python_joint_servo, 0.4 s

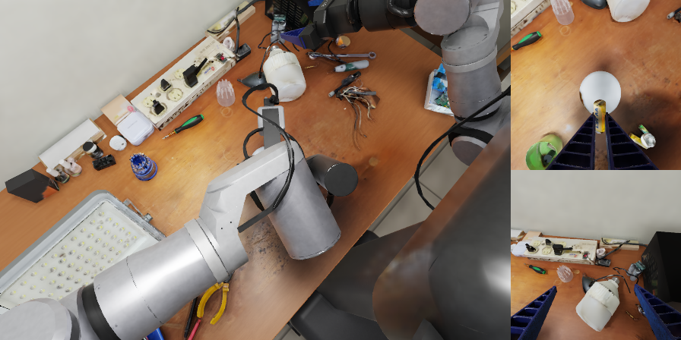R joints -12 -7 -6 -139 -15 87 -92, 444 -203 244, 81 16 -56, 18 -98 -2, 103. L joints -65 54 -80 -138 33 71 24, 291 32 141, 39 -35 -85, -66 -75 0, 14. Camera 154 213 720, 24 -25 -94, -71 -70 0
right.servo_j([-0.203, -0.128, -0.098, -2.419, -0.265, 1.510, -1.598])
right.gripper.move(0.103)
left.servo_j([-1.136, 0.946, -1.390, -2.405, 0.575, 1.241, 0.423])
left.gripper.move(0.014)

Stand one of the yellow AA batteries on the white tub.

left.servo_j([-0.909, 1.128, -1.405, -2.374, 0.128, 0.819, 0.463])
left.gripper.move(0.007)
